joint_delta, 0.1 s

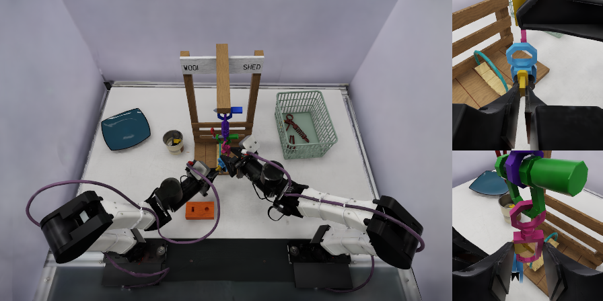R joints 54 71 31 37 11 -1, 260 -1 220, 73 68 -4, 68 -73 3, 33. L joints -51 74 11 61 -6 0, 236 42 142, 71 -71 -4, -71 -71 0, 6. Camera -165 14 956, 51 -1 -86, 0 -100 1

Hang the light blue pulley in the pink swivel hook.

R505502501499490502467 L500501502516502499494
